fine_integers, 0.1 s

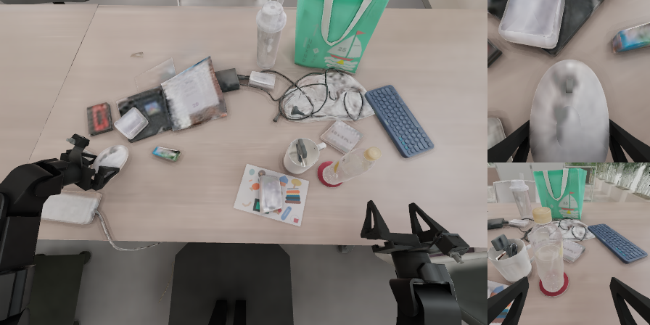R 336 -383 191, 97 -4 -26, -5 -100 0, 88. L 461 365 61, 47 -24 -85, -47 -88 0, 75. Camera 304 -64 625, 29 1 -96, 1 -100 -1
33647,-38327,19099,24670,-565,19000,8766,46118,36493,6054,28184,-7016,8026,7536

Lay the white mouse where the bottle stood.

33652,-38337,19101,24667,-567,19000,8838,46089,36266,6177,28150,-7073,8105,6803
